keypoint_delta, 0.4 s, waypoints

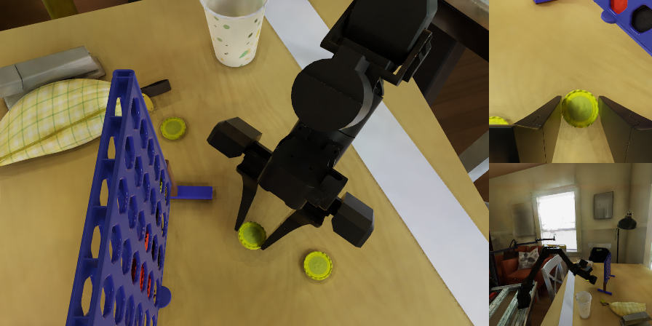R 10 492 168, -52 64 -57, -81 -15 56, 29. Camera 532, 0 89 46, 100 0 0

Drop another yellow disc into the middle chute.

R479453457442412480460396480
